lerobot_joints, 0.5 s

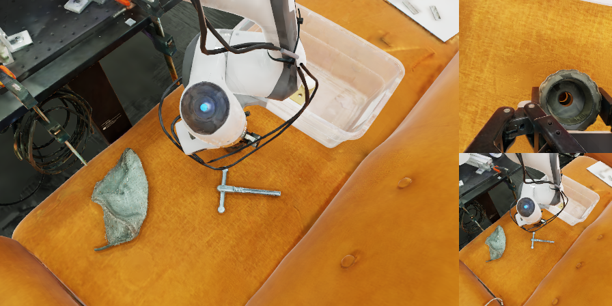R joints 1 75 14 -108 64 168 16, 382 161 59, -17 39 -91, 96 26 -6, 59. Camera 626 -137 729, -29 33 -90, 75 66 0
{"j1.pos": 1.3, "j2.pos": 75.2, "j3.pos": 14.2, "j4.pos": -107.5, "j5.pos": 64.0, "j6.pos": 168.3, "j7.pos": 16.1, "grip.pos": 68}

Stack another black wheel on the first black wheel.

{"j1.pos": 0.5, "j2.pos": 76.9, "j3.pos": 15.1, "j4.pos": -106.2, "j5.pos": 64.5, "j6.pos": 169.4, "j7.pos": 14.5, "grip.pos": 48}
